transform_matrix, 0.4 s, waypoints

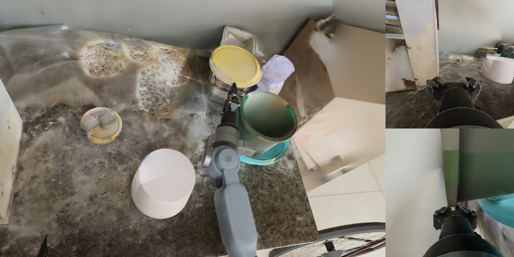R 690 -401 175, 95 -32 -1, -1 0 -100, 15. L 294 197 88, 94 -18 -29, -18 -98 2, 103. Camera 144 0 857, 47 -29 -84, -14 -96 25
right matrix: -0.324 -0.008 0.946 0.690 -0.946 -0.004 -0.324 -0.401 0.006 -1.000 -0.006 0.175; gripper: 0.015
left matrix: 0.288 -0.180 0.940 0.294 -0.030 -0.983 -0.179 0.197 0.957 0.023 -0.289 0.088; gripper: 0.103

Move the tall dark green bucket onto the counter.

right matrix: -0.324 -0.001 0.946 0.690 -0.946 -0.006 -0.324 -0.401 0.006 -1.000 0.001 0.176; gripper: 0.032
